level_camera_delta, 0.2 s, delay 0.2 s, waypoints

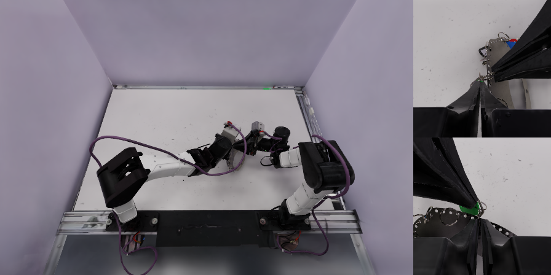R 130 746 410, -98 7 21, 21 7 97, 2. L 94 734 405, 48 45 75, 84 1 -54, 3. Camera 854, 0 86 52, 100 0 0

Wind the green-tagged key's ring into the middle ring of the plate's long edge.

R498497496503496501498 L499511497498501502497
